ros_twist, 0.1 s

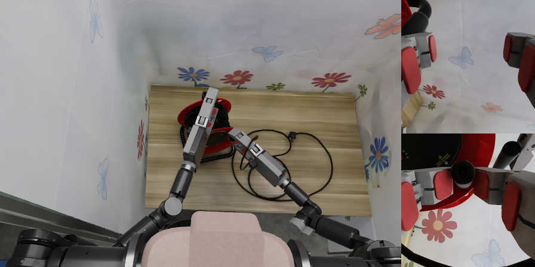R 509 -76 252, 71 70 -11, 7 9 99, 21. L 575 5 400, 95 -28 -15, 16 1 99, 102. Camera 33 43 1531, 35 0 -94, 4 -100 1

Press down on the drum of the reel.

right_twist: {linear: {x: -0.004, y: 0.009, z: 0.010}, angular: {x: 0.00, y: 0.00, z: 0.00}}
right_gripper: {position: 0.021}
left_twist: {linear: {x: 0.000, y: 0.000, z: 0.000}, angular: {x: 0.00, y: 0.00, z: 0.00}}
left_gripper: {position: 0.106}
